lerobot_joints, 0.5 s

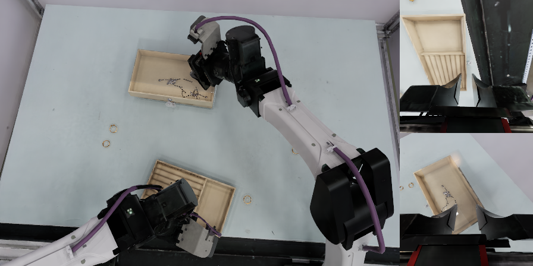R joints 28 128 100 -5 -22 -15, 512 26 123, 52 70 -50, 81 -58 3, 50. L joints -57 84 51 -43 16 47, 122 71 65, -11 -34 -93, -96 29 1, 27. Camera 147 1 753, 28 2 -96, 6 -100 0
{"right_j1.pos": 27.5, "right_j2.pos": 127.5, "right_j3.pos": 100.5, "right_j4.pos": -5.1, "right_j5.pos": -22.5, "right_j6.pos": -15.1, "right_grip.pos": 58, "left_j1.pos": -57.2, "left_j2.pos": 84.0, "left_j3.pos": 50.5, "left_j4.pos": -43.1, "left_j5.pos": 16.4, "left_j6.pos": 47.1, "left_grip.pos": 31}

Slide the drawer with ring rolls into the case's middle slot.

{"right_j1.pos": 27.5, "right_j2.pos": 128.8, "right_j3.pos": 99.8, "right_j4.pos": -8.2, "right_j5.pos": -21.8, "right_j6.pos": -15.5, "right_grip.pos": 57, "left_j1.pos": -56.8, "left_j2.pos": 84.4, "left_j3.pos": 47.2, "left_j4.pos": -38.5, "left_j5.pos": 16.5, "left_j6.pos": 47.0, "left_grip.pos": 30}
